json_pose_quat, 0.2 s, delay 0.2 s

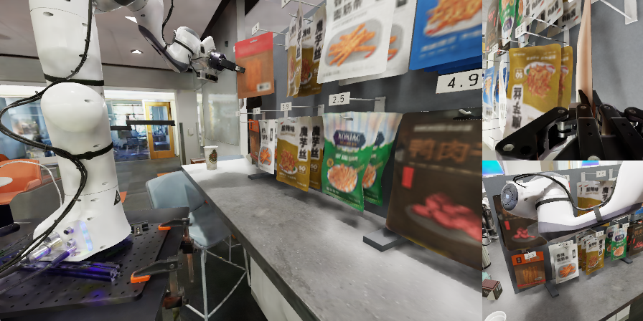R 456 366 516, 75 -52 -42, 57 82 1, 7. Camera 316 -531 291, 13 97 -19, 99 -14 -3
{"arm": {"position": [0.456, 0.366, 0.516], "rotation": [0.516, 0.255, 0.802, -0.158], "gripper": 0.007}}

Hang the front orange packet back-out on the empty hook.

{"arm": {"position": [0.458, 0.361, 0.521], "rotation": [0.519, 0.255, 0.799, -0.165]}}
